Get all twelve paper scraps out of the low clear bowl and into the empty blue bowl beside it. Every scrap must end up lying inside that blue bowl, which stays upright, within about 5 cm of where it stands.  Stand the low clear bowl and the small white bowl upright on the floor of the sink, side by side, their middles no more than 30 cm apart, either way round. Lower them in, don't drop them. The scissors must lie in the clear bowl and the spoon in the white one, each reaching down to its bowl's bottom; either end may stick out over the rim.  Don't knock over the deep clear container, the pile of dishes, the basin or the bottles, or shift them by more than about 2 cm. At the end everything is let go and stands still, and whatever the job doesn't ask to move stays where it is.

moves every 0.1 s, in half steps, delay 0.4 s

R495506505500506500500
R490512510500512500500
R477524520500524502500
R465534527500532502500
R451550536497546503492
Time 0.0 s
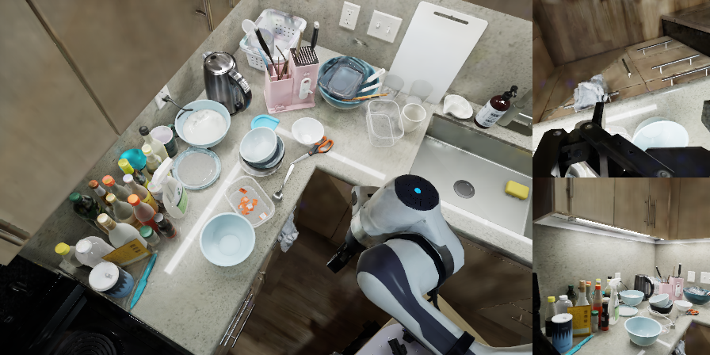C562 R548709306487599498433490426088e616636202

R443560545497556503492
R435572555495568503489
R428580564495578503500
R423586569495582503491
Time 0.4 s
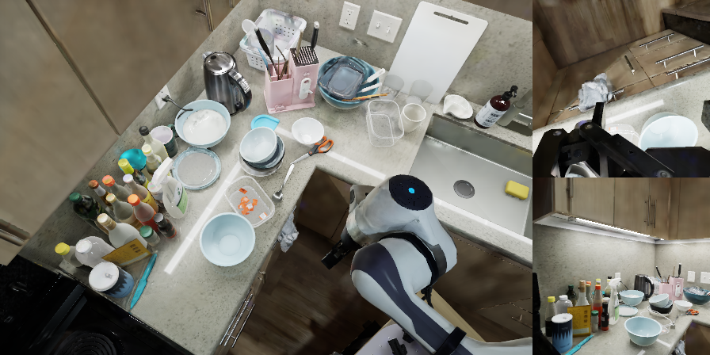C562 R546712309486599500426490433087e614635204

R421590571493584503500
R420588573493586505491
R420586574493586505495
R417582578495586505491
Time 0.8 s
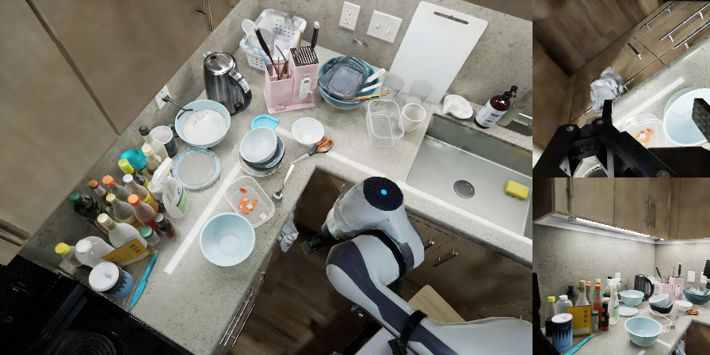C562 R536721316485599503409487461074e605632211

R417582578495586505495
R415582579495586505490
R417584580495586505495
R423580577495580503492
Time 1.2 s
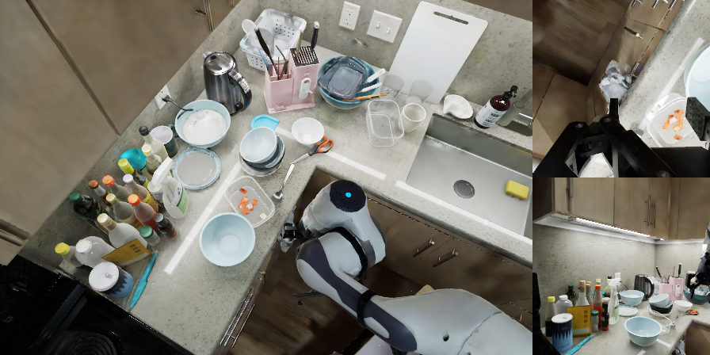C562 R525734325486599507401486502065e594631223

R428576574495576503500
R438566568496566501494
R443558561498558502500
R450546550498548502500
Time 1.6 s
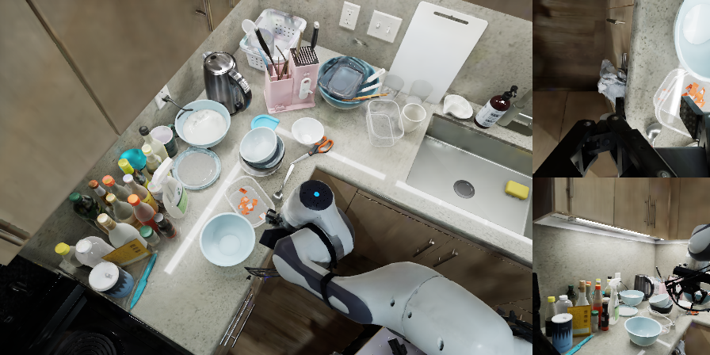C562 R513746334486599511412483544055e583632237

R456538541500540500500
R466528533500530500500
R476520527500522500500
R487512520500514498500
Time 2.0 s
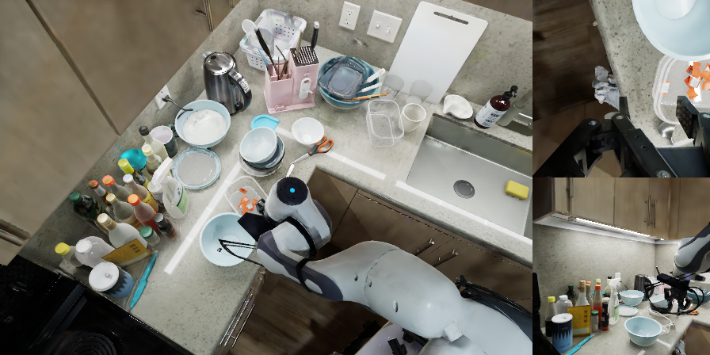C562 R505756342489599512431484571049e574637248

R495506515502508498500
R498502510
R498500508
R501500506
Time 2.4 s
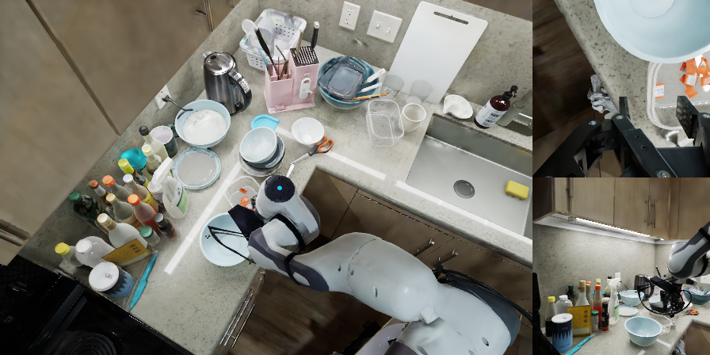C562 R500760345490599512442484580049e569640254

R501500506
R499502504
R499502504
hold
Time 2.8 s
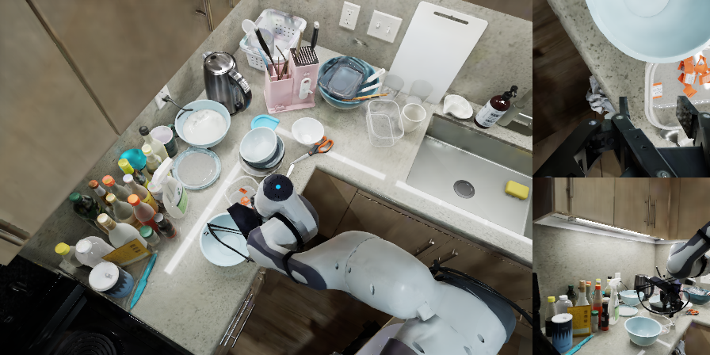C562 R500761346490599513444484581049e569641254

hold
hold
hold
hold
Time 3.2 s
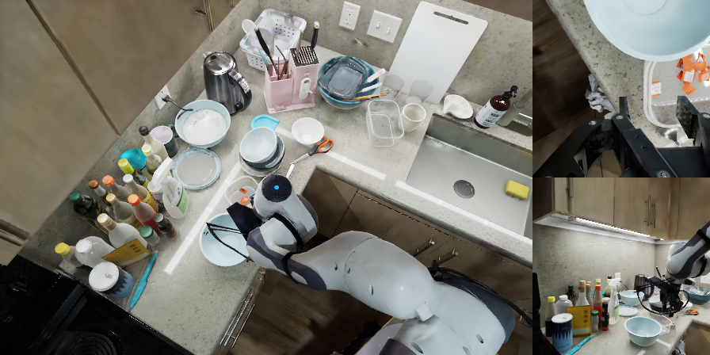C562 R500761347491599513444484581049e568641254

hold
R501514506
R501528515
R503546525
R503560533500496500500
R504568538
R504570540498494500500
R501566533498494500500
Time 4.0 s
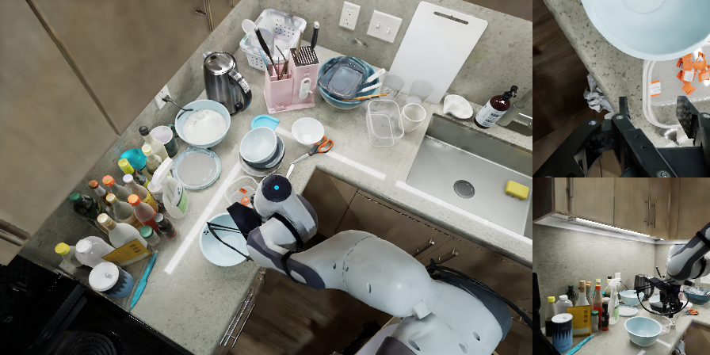C562 R500763348491599514445483582049e567642256

R498558526
R496550520
R495538513
R498530510
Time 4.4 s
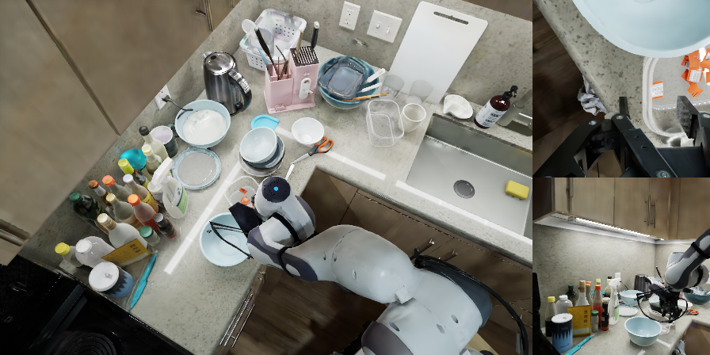C562 R500772352492599514444484582049e564646261

R499524506
R501520504
R502518502
R502518502
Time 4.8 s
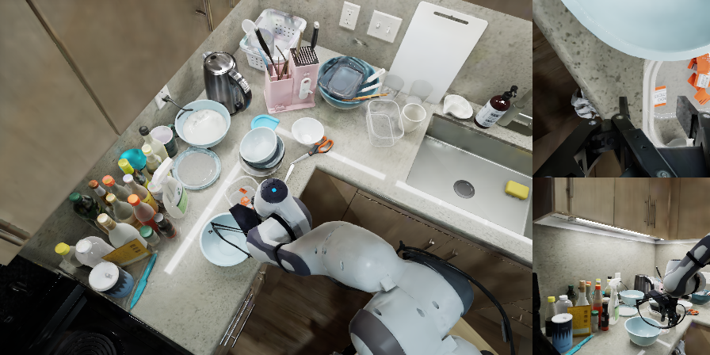C562 R500780354492599514444484581049e561650266

R502520502
R502514502
R502510502
R502504502
